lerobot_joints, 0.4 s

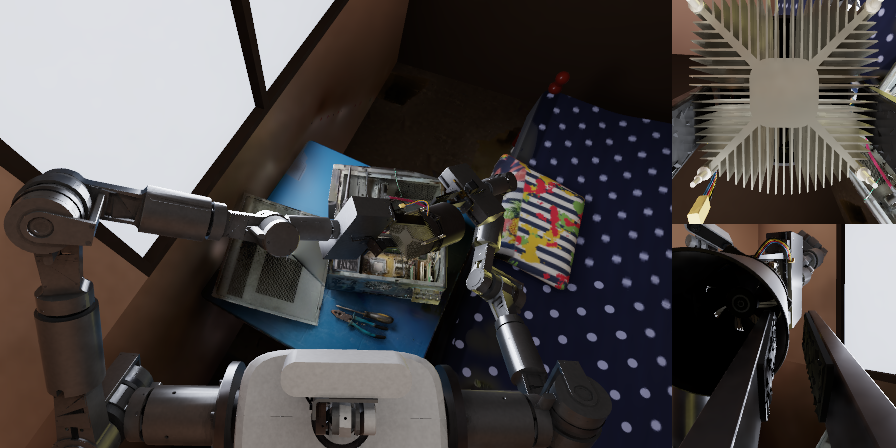R joints 150 -87 -60 -32 101 134 -65, 462 -237 491, -46 78 42, 86 51 0, 15. L joints 136 -95 24 104 -7 -8 134, 361 -144 547, 17 -89 -41, -19 38 -90, 80. Camera 7 20 1339, 42 -1 -91, 1 -100 2
{"right_j1.pos": 149.9, "right_j2.pos": -86.8, "right_j3.pos": -60.4, "right_j4.pos": -32.1, "right_j5.pos": 100.8, "right_j6.pos": 133.7, "right_j7.pos": -65.4, "right_grip.pos": 15, "left_j1.pos": 135.6, "left_j2.pos": -94.5, "left_j3.pos": 23.5, "left_j4.pos": 103.6, "left_j5.pos": -6.8, "left_j6.pos": -8.0, "left_j7.pos": 133.7, "left_grip.pos": 85}

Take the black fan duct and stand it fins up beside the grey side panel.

{"right_j1.pos": 149.8, "right_j2.pos": -86.7, "right_j3.pos": -61.0, "right_j4.pos": -32.1, "right_j5.pos": 101.5, "right_j6.pos": 133.5, "right_j7.pos": -65.4, "right_grip.pos": 14, "left_j1.pos": 135.0, "left_j2.pos": -93.4, "left_j3.pos": 23.2, "left_j4.pos": 105.1, "left_j5.pos": -7.1, "left_j6.pos": -8.8, "left_j7.pos": 133.6, "left_grip.pos": 42}
